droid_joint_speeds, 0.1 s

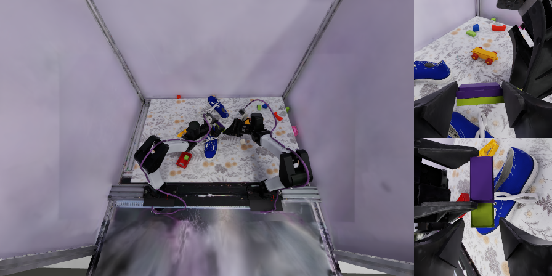R joints 13 84 48 5 -45 29, 326 -90 164, 43 83 -37, 42 -54 -73, 51. L joints -38 102 50 51 17 -1, 368 -47 185, 57 -82 -1, -82 -57 2, 63. Camera -174 6 953, 50 3 -87, 1 -100 -2

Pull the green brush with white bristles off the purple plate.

[-0.01, 0.00, -0.02, 0.05, 0.00, 0.03, 0.88, 0.02, -0.01, 0.01, 0.00, 0.00, 0.03, 0.73]
